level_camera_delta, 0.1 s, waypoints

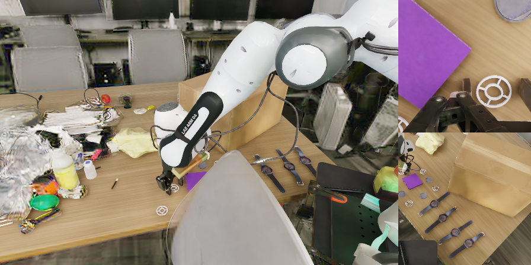R -73 691 660, 1 100 -1, -66 0 -76, 53. Camera 700, 2 55 83, 100 -3 0

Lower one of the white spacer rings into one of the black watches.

R495507502500500502499
